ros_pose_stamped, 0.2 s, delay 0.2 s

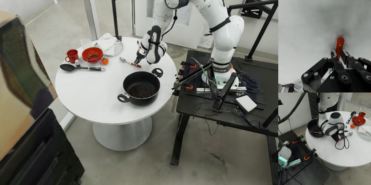R 550 -137 19, 36 -8 -93, 20 98 0, 14. Camera 205 1025 1104, 17 -62 -76, -97 -26 -1
pose: {position: {x: 0.5502, y: -0.1369, z: 0.0188}, orientation: {x: 0.101, y: 0.977, z: -0.021, w: 0.186}}
gripper: {position: 0.0143}

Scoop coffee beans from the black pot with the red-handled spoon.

pose: {position: {x: 0.5515, y: -0.1550, z: 0.1260}, orientation: {x: 0.039, y: 0.996, z: -0.009, w: 0.086}}
gripper: {position: 0.0004}
